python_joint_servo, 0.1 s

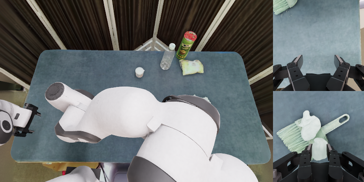R joints 37 34 22 -110 -18 141 127, 323 285 58, -2 1 -100, -98 21 2, 30. L joints 23 -22 22 -166 15 144 83, 250 479 144, -1 0 -100, -99 12 1, 68. Camera 160 -1 851, 37 1 -93, 7 -100 1
right.servo_j([0.650, 0.601, 0.392, -1.916, -0.317, 2.454, 2.218])
right.gripper.move(0.030)
left.servo_j([0.406, -0.392, 0.386, -2.893, 0.255, 2.508, 1.457])
left.gripper.move(0.068)

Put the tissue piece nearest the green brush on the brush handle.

right.servo_j([0.666, 0.589, 0.387, -1.900, -0.326, 2.427, 2.233])
right.gripper.move(0.000)
left.servo_j([0.404, -0.403, 0.386, -2.899, 0.254, 2.507, 1.456])
